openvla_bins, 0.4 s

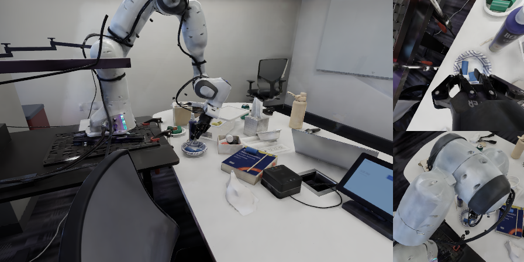R -8 34 1151, -46 80 38, 61 -2 79, 42. Camera 580, 0 -92 -39

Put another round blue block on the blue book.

128 128 128 128 128 128 120
